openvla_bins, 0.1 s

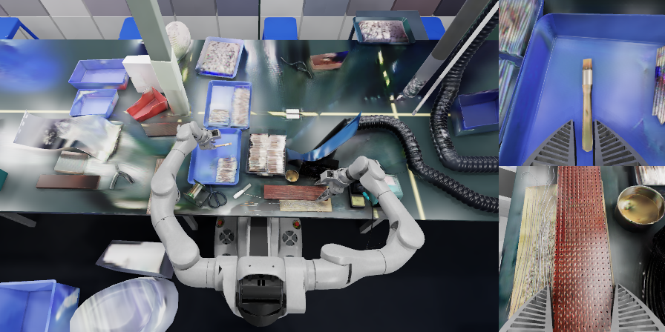R 348 135 1463, -41 41 82, 4 -89 46, 76. L -198 -119 1603, 21 12 97, 20 97 -16, 22. Camera 1393, -2 -46 -89

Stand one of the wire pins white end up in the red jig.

128 128 128 128 128 128 154 129 124 118 128 128 128 49
